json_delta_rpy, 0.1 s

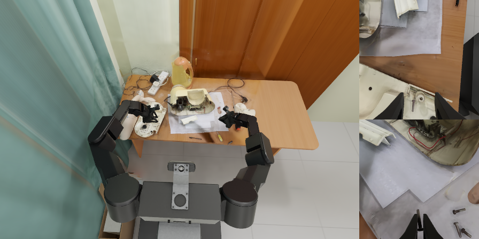R 603 -244 64, 42 65 -64, 82 -57 -4, 6. L 549 177 121, 8 -60 -80, -99 -15 1, 31. Camera -139 -5 1194, 54 3 -84, 4 -100 0

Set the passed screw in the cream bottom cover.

{"right": {"position": {"x": -5.5, "y": 12.2, "z": 3.7}, "rotation": {"roll": 2.1, "pitch": -0.8, "yaw": 1.9}, "grip": 0.01}, "left": {"position": {"x": -0.9, "y": -7.0, "z": 0.3}, "rotation": {"roll": -2.6, "pitch": -0.2, "yaw": -0.2}, "grip": 0.32}}
